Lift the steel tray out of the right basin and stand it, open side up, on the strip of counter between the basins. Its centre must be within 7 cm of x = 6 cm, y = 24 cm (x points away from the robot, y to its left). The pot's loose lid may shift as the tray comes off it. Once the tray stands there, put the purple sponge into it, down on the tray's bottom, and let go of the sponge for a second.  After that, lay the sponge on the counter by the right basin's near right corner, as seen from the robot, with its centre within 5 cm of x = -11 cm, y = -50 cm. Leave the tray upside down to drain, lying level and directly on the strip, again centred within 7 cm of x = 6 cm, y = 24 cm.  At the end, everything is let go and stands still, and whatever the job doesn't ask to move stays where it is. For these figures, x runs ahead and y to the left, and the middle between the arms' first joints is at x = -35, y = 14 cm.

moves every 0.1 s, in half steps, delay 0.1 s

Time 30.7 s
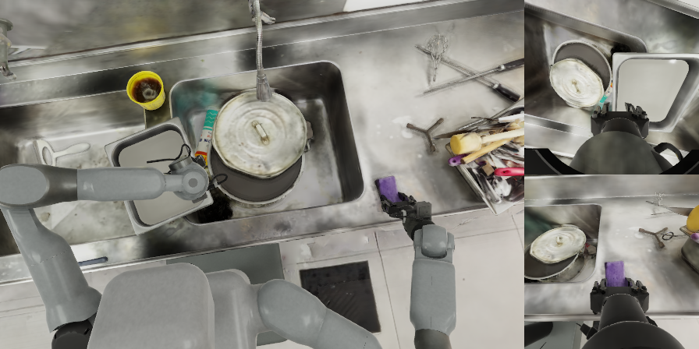C578 R605821300491582556599500514053e583715181 L441800322486592536409502458049e371697284

R502506498498500498537 L515516485494504500500
R502502498498498498529 L509518485494502498500
R500502498498498500510 L511518485494502498500
L511516483494502496500
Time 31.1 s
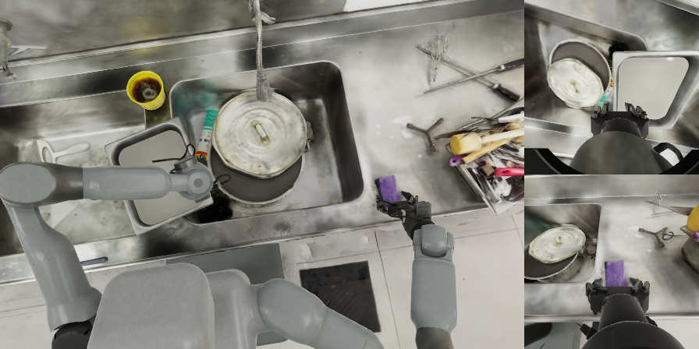C578 R605822300492583556599500515088e584713182 L441800322484591537409500459049e374697285

L513516483492502497500
L509512487494502498500
L506508494
L504504496
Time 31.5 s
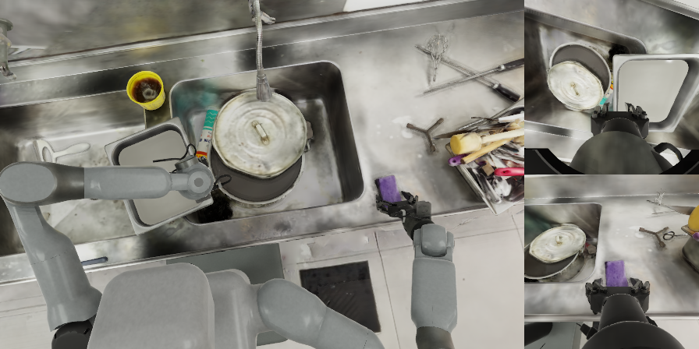C578 R605822300491583555599500515089e584713182 L442802321485592535408500460049e374698285

L502502498
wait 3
R500486498 L498510502
R500474494 L498518506
R503446486 L493538511
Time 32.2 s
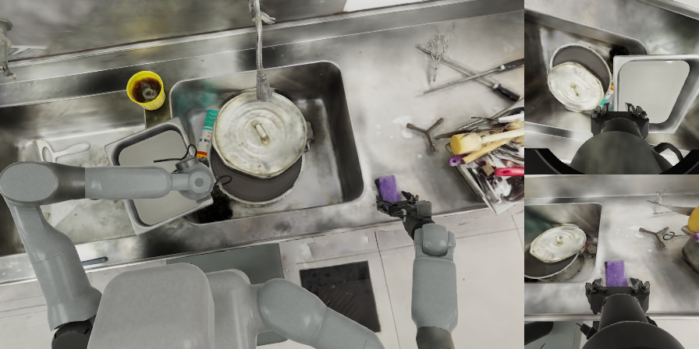C578 R605821300491583555599501515089e584712182 L443803321485593534408500460049e374699286

R504426478 L491552517
R508414475 L489562517
R508414475e468442471 L489560519
R508434479e475442484 L489552515
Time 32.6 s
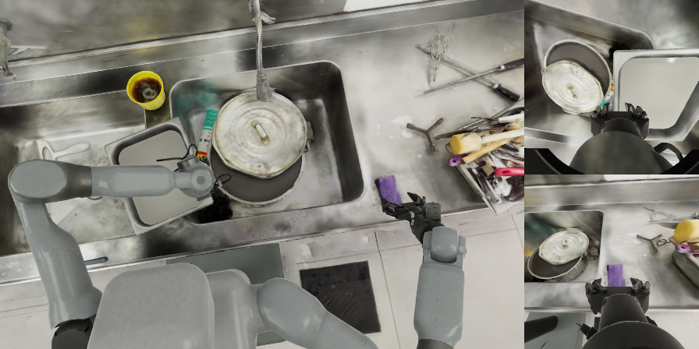C578 R605807296491583555599501515089e580708176 L442813324485593534408500460049e375704287

R507456481 L491542513
R501480490 L495526510
R500490496 L496516506e490526501
Re496476506 L498506504500502500460e488520499
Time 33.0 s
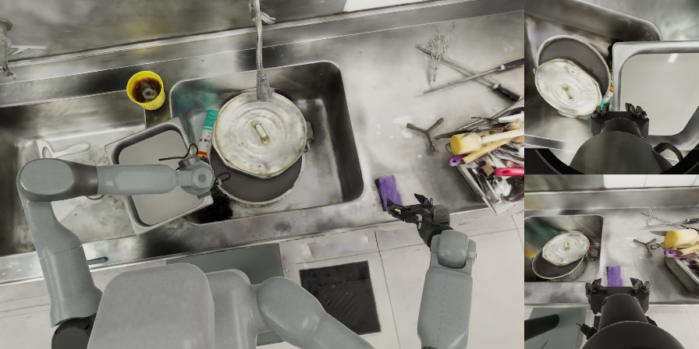C578 R606799294491583555599500515089e577701175 L441820327485593534408500460049e376709288

Re496476506 L498504498500500498460
R500502494 L498498500500500500463
L500500500500500500477
L500500500500500500477
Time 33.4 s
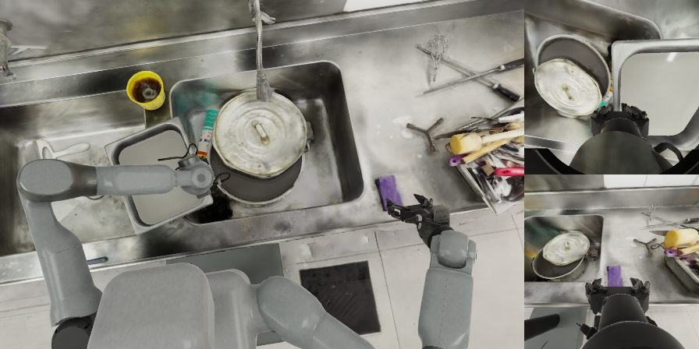C578 R606799294491583555599500515089e577698175 L440821327485593534408500460024e374711288

L500500500500500500477
hold
hold
hold
hold
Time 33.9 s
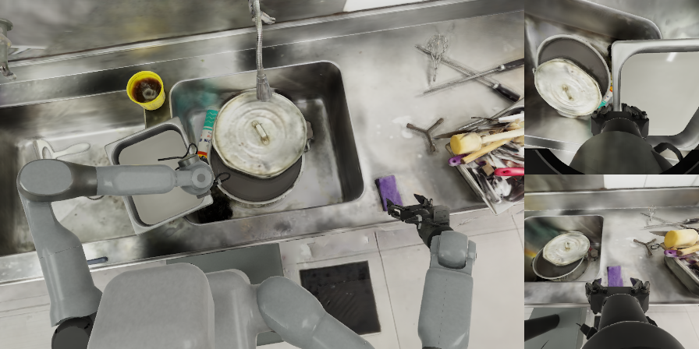C578 R606799294491583555599500515089e576698175 L440821327485593534408500461024e374711288

hold
L500492500
L498484500
L496458500502502496490
L496436498504506494479
L496412498507510487482
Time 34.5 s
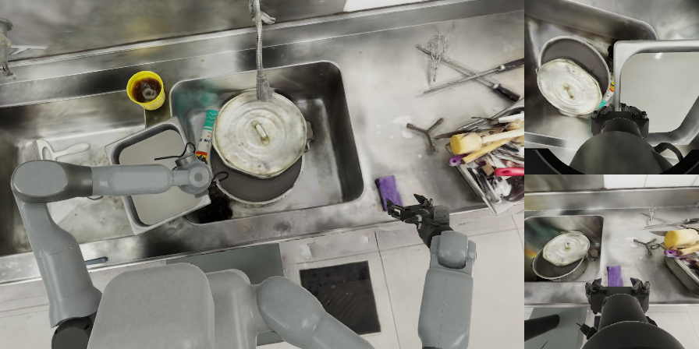C578 R606799294491583555599500515089e576698175 L439816326487593534408501461018e371708286

L498398500509514483486
L498388500510516475488
L500386500512516469488
L496384500515512461488
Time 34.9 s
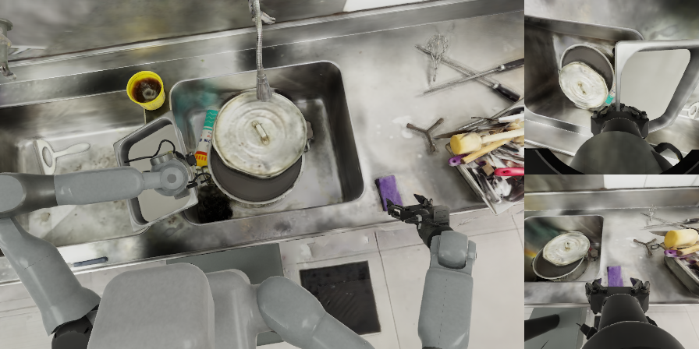C578 R606799294491583555599500515089e576698175 L438798325503592538406516470013e355701276

L496382500514512455490
L496384500516510453490
L496386502516510453490
L498402500516510451490
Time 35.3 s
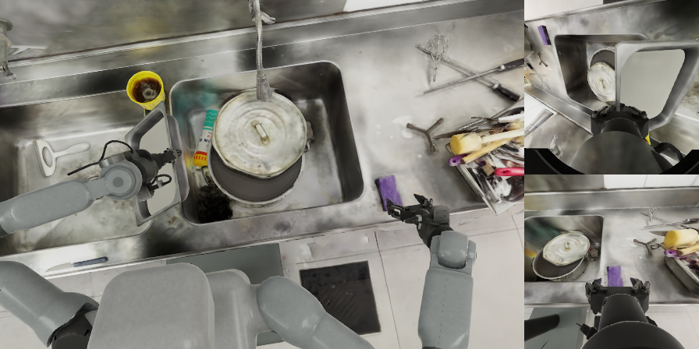C578 R606799294491583555599500515089e576698175 L436780325530585544412542478013e334702258

L492414505516506447490
L486434505514502447490
L488440503512502447490
L488446503512504447490
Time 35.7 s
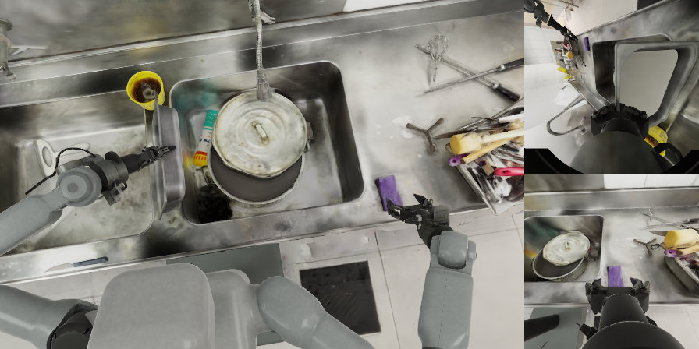C578 R606799294491583555599500515089e576698175 L436764324564561548436576488013e319713234

L488448505514502445490
L487460509512500445490
L488474505510500445490
L490484503510498445490
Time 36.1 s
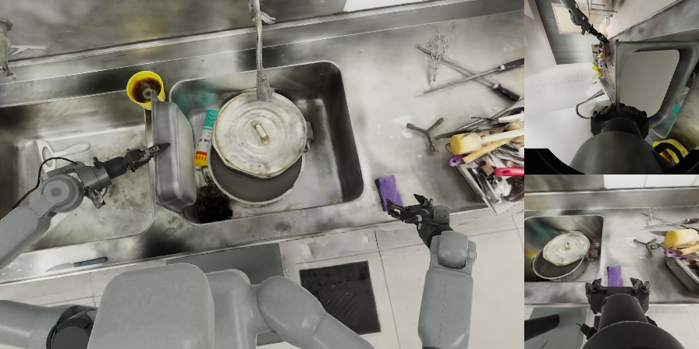C578 R606799294491583555599500515089e576698175 L435756324582528549470595496013e315722220

L488490505508498445490
L488506505506498453490
L492514501507500461490
L488542501504500480490
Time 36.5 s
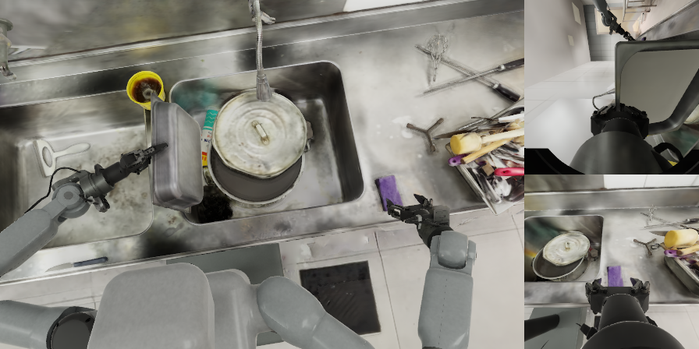C578 R606799294491583555599500515089e576698175 L433757324586496550505600500013e315727221

L484556503503500490490e507500536
L474550502e504488526
L468536499504500500490
L454516500
